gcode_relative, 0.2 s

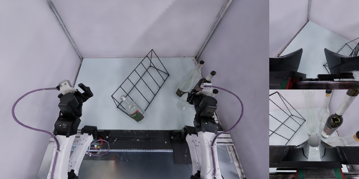R 239 -337 194, 96 -11 -26, -12 -99 -1, 32. L 217 343 264, 92 30 -25, 36 -90 25, 86. Camera -121 11 856, 51 3 -86, 1 -100 -2

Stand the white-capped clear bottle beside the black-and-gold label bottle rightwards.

T1 G91 G1 X-1.1 Y0.6 Z2.2 A-0.2 B-0.6 C0.2 S0.0
